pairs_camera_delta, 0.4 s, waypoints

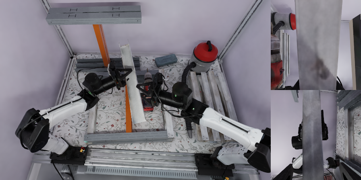R 24 5 709, -91 -26 34, 19 46 87, 82. L -25 -83 761, 90 -43 11, -13 -48 -87, 33. Camera 955, -1 -49 -87

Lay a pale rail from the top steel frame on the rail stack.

R: rotation rx=+0.0 ry=-0.1 rz=+0.1 grip=+1 | L: position x=+40 y=+43 z=-26 rotation rx=+0.4 ry=+4.0 rz=+6.5 grip=-23
